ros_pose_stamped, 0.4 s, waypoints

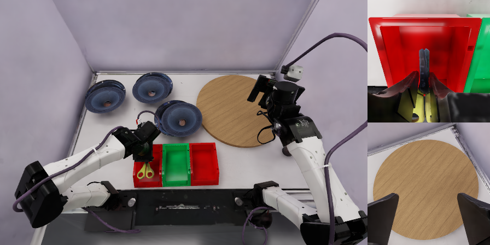R 329 -309 319, 91 -27 -33, -31 -95 -8, 87. L 164 164 92, 30 -1 -95, 2 -100 1, 15. Camera -112 10 856, 51 -1 -86, -1 -100 0
right_pose: {position: {x: 0.3287, y: -0.3086, z: 0.3188}, orientation: {x: 0.801, y: -0.153, z: 0.575, w: 0.057}}
right_gripper: {position: 0.0870}
left_pose: {position: {x: 0.1637, y: 0.1636, z: 0.0915}, orientation: {x: 0.988, y: 0.013, z: 0.154, w: 0.005}}
left_gripper: {position: 0.0145}

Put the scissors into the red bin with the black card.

right_pose: {position: {x: 0.3287, y: -0.3086, z: 0.3190}, orientation: {x: 0.801, y: -0.153, z: 0.576, w: 0.057}}
left_pose: {position: {x: 0.1696, y: 0.1610, z: 0.0507}, orientation: {x: 0.986, y: 0.019, z: 0.167, w: 0.011}}
left_gripper: {position: 0.0000}
